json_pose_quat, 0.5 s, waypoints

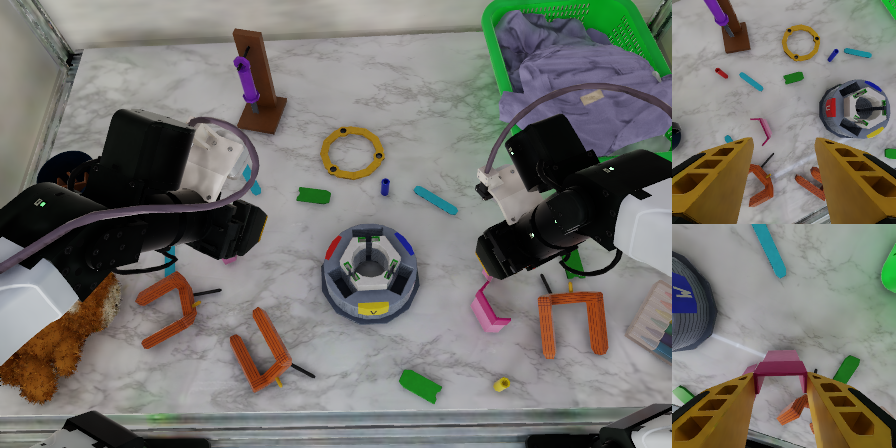R 261 -201 79, 19 9 -98, 44 -90 0, 45. L 286 163 168, 50 -26 -82, -44 -90 1, 59. Camera -4 8 696, 45 4 -89, -1 -100 -5
{"right": {"position": [0.261, -0.201, 0.079], "rotation": [0.024, -0.969, -0.224, -0.105], "gripper": 0.045}, "left": {"position": [0.286, 0.163, 0.168], "rotation": [0.073, 0.930, -0.216, 0.288], "gripper": 0.059}}

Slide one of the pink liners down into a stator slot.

{"right": {"position": [0.278, -0.138, 0.153], "rotation": [0.010, -0.985, -0.130, -0.116], "gripper": 0.000}, "left": {"rotation": [0.074, 0.930, -0.217, 0.289]}}
